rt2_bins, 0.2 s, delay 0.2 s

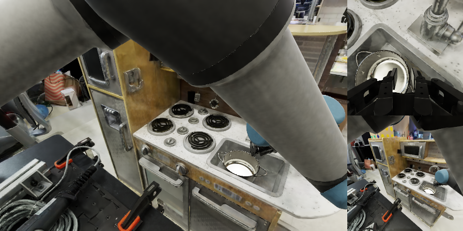R 756 -232 41, 26 40 -88, 70 -70 -11, 26. Camera 212 -320 516, 63 56 -54, 64 -77 -4

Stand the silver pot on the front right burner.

0 129 128 120 128 128 128 176
